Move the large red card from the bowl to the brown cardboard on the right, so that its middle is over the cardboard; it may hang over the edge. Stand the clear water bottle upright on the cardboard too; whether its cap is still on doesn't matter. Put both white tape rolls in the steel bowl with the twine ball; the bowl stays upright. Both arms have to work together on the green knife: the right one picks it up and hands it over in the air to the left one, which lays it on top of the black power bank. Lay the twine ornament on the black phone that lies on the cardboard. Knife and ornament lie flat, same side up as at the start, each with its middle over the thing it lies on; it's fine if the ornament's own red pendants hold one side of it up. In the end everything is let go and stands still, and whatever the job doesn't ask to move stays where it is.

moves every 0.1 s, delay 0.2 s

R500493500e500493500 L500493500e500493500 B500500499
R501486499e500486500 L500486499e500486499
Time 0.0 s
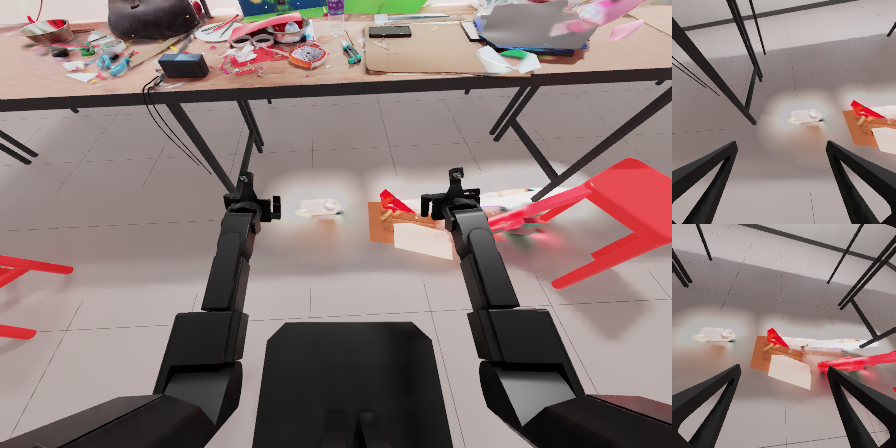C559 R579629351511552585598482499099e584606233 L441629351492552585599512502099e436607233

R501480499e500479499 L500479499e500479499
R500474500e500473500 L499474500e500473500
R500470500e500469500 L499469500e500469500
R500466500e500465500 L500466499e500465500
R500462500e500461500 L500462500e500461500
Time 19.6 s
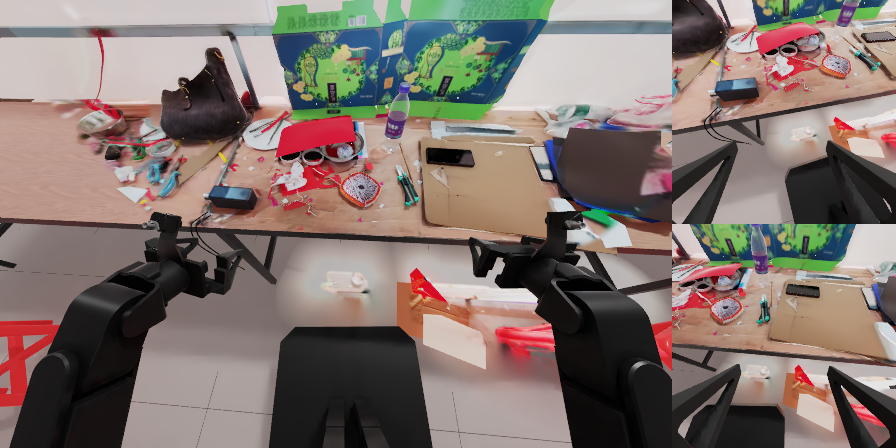C560 R577598299500555584600499501099e588596184 L439598295519562576597500475099e415590185

B521504503
B521504503
B520504503
B520505503
B520505503
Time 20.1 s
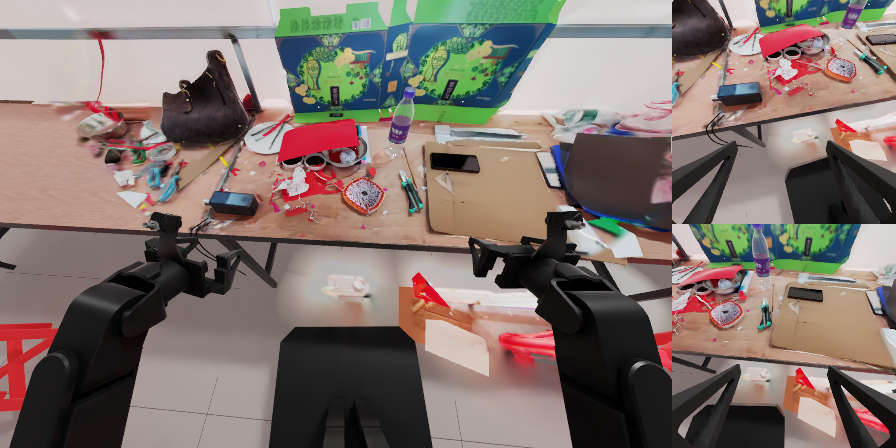C560 R573600299499555584600499501099e584598185 L435600296519562576597500475099e410592185

B520505502
B521504502
B521504503
B521504503
B521504503
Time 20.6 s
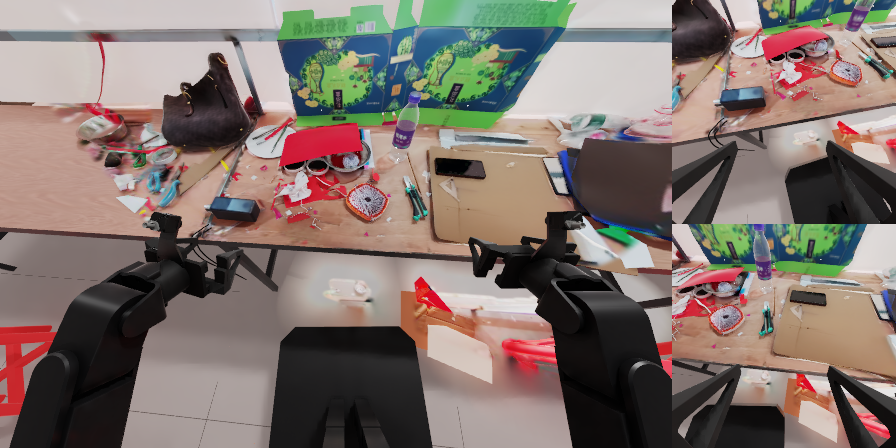C559 R576598297500555584600499501099e586596182 L438598294520562576597500475099e412590183

B520505503
B520505503
B520505502
B520504502
B521504503
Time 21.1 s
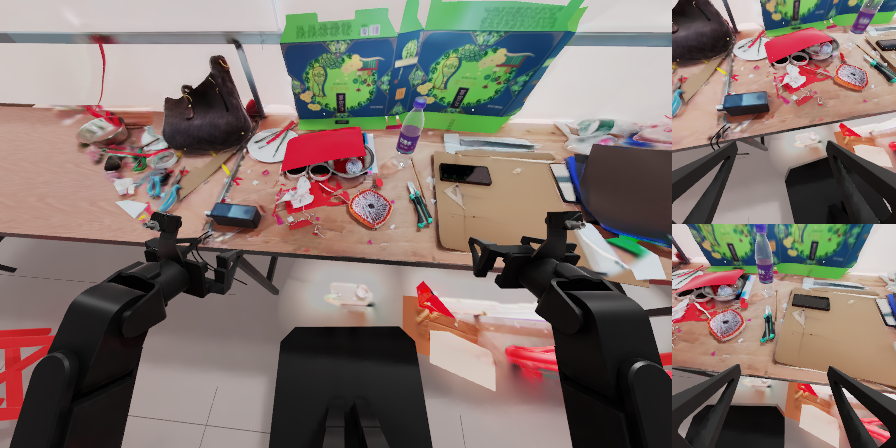C560 R576599299500555584600499501099e586597185 L438599296520562576597500475099e413591186

B521504503
B521504503
B521505503
B520505503
B520505503
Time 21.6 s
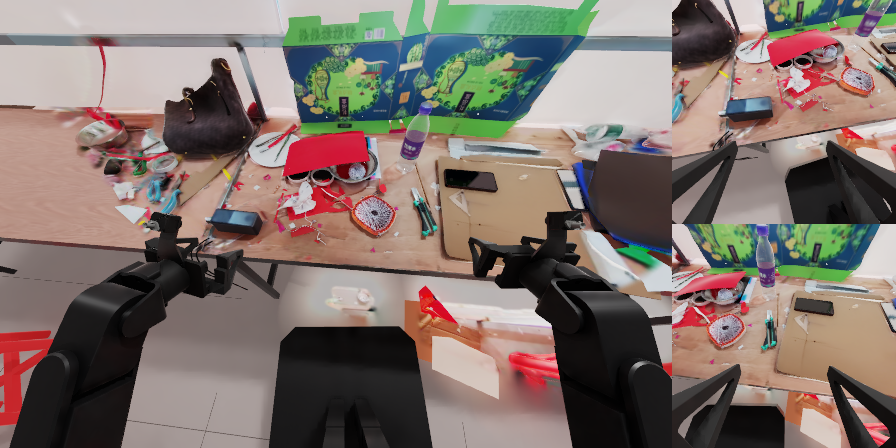C560 R578598297500555584600499501099e588596183 L440598295520562576597500475099e415590184

B520504502
B520504502
B521504502
B521504503
B521504503
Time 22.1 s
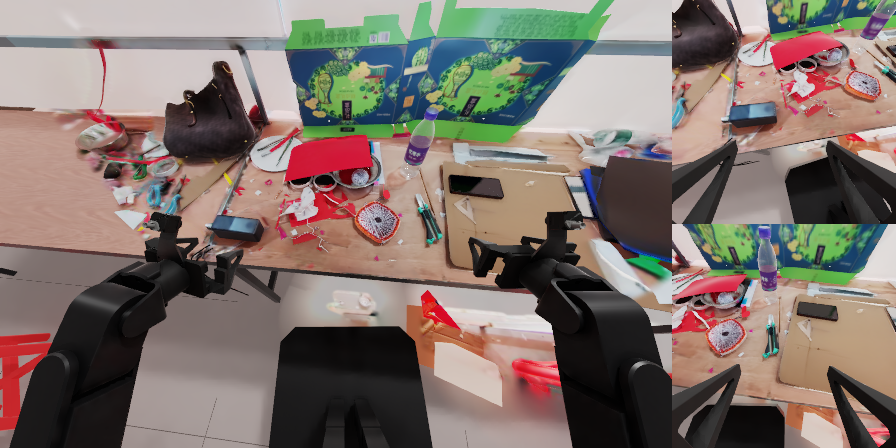C560 R574598298500555584600499500099e584596184 L436599296520562576597500474099e411590186

B521504503
B520505503
B520505503
B515504502
B511503501
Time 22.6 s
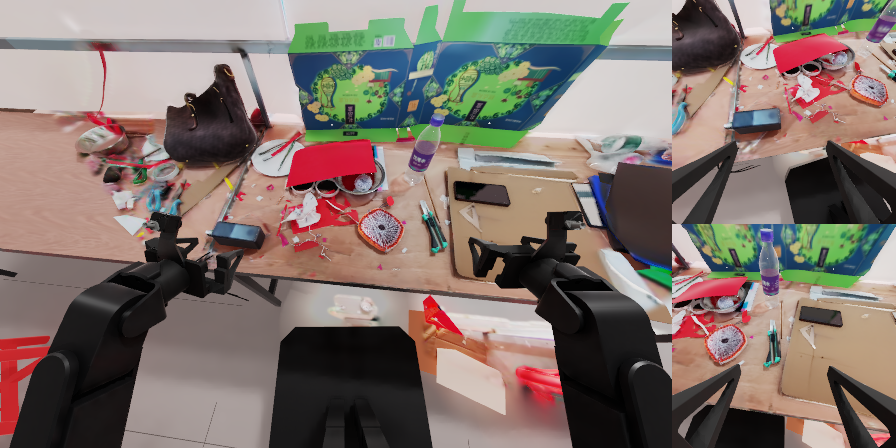C560 R579598298500555584600499500099e589596183 L441598295520562576597500474099e416590185

B506502500
hold
hold
hold
L502501502500500499500e501501502
